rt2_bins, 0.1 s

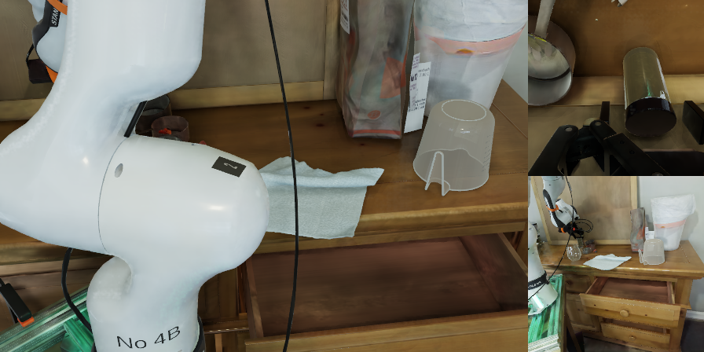R 249 601 76, 26 37 -89, -81 58 0, 70. Camera -187 -390 604, 54 60 -58, 74 -67 0

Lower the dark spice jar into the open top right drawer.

0 128 128 128 128 128 128 168
